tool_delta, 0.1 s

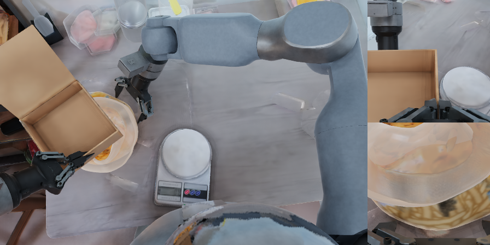R -169 890 294, -40 86 -33, -65 -1 76, 103. L -208 689 126, 60 64 48, 62 0 -78, 3. Camera 929, 0 96 28, 100 0 0

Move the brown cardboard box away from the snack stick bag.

R515487510501501501500 L500500500500500500497
